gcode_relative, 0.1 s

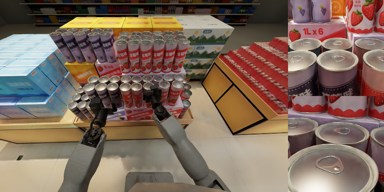R 628 18 203, 97 24 -8, 24 -97 0, 78. L 509 280 250, 100 1 0, 1 -100 -1, 89. Base. Camera 160 60 697, 63 0 -77, 0 -100 0

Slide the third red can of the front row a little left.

T1 G91 G1 X2.3 Y0.8 Z0.4 A0.4 B0.2 C4.8 S57.7
T2 G91 G1 X0.0 Y0.0 Z0.0 A0.0 B0.0 C0.0 S89.9
